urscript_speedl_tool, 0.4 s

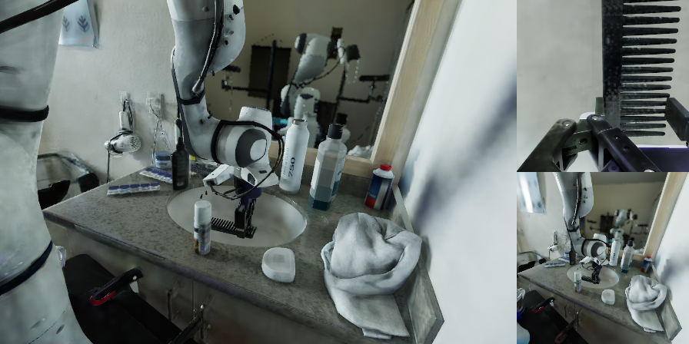R 1 431 616, -2 100 -2, 24 3 97, 61. Camera 389, 4 38 93, 100 -10 0

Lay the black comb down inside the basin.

speedl(in_tool([0.002, 0.000, 0.088, -0.01, 0.01, -0.01]), a=5)
rq_move(193)
